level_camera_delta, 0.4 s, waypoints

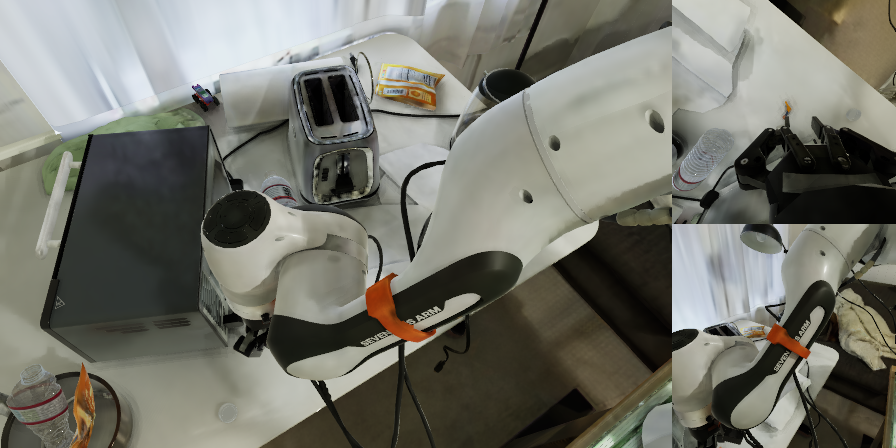R -95 699 227, 0 100 -1, -46 -1 -89, 40. Camera 768, 1 85 53, 100 -1 0

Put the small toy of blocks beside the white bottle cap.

R503491518504515500501
